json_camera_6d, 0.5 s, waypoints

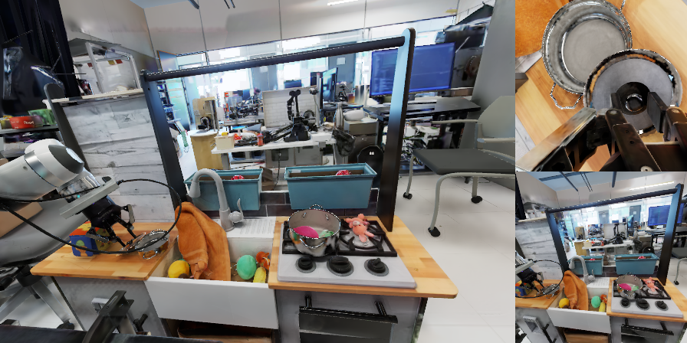R -404 211 649, 52 82 25, -65 57 -51, 32. Camera 423, -11 -93 -35
{"arm": {"position": [-0.404, 0.211, 0.649], "rotation": [0.558, -0.100, -0.824, -0.647, 0.569, -0.507], "gripper": 0.032}}

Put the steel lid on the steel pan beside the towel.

{"arm": {"position": [-0.403, 0.213, 0.650], "rotation": [0.565, -0.108, -0.818, -0.641, 0.567, -0.518], "gripper": 0.000}}
